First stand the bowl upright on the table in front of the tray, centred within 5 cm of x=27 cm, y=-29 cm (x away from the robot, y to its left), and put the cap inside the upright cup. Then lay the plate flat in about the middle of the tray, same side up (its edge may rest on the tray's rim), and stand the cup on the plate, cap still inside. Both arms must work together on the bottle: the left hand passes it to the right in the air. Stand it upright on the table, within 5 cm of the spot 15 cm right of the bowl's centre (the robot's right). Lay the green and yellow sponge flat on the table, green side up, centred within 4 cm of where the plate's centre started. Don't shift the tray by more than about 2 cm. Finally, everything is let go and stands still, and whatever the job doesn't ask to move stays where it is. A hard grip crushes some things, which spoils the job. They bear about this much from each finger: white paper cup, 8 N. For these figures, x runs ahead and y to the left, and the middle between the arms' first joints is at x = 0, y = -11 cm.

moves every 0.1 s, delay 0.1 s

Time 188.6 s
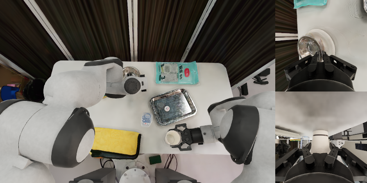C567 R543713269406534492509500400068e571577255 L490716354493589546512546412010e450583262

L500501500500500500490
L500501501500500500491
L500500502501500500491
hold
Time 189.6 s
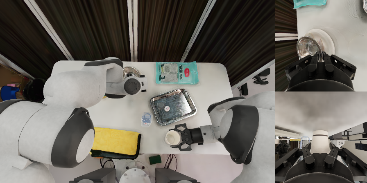C567 R543713269406534492509500400068e571577255 L490716354493588546512547412009e450582261

R500493501 L509452495500502500491
R500492501 L507459490
R501488501 L515470481498504502491
R501484501 L523482473497505502491
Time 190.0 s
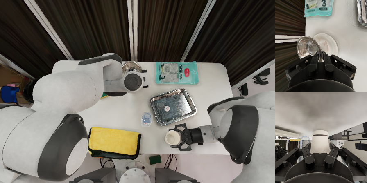C567 R543713269406534492509500400068e571577255 L493704356496587549512549414009e449578257

R501480501 L533490469497506502491
R502473501 L538494467497507503491
R502468500 L540495468497508503491
R502464497 L541495469498508503491
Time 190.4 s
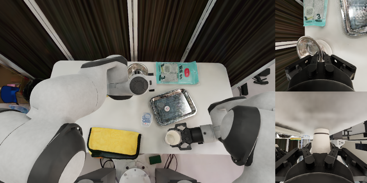C567 R543711270406533492509501400068e571576254 L503701349500588548506548413009e450575253

R502468494 L528495476498506503491
R502466492 L527495476498505503491
R502465491 L529495476498505503491
R502463491498499499500 L534494473498506503491
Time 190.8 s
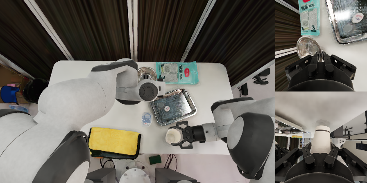C567 R543705272406533493508502400068e571572248 L514700342503588548500548412009e453574251

R501468491 L527495477499505504491
R507469492 L529495476499506504491
R513470491498499498500 L531494475499506503491
R518470491498499498500 L535494473499507503491
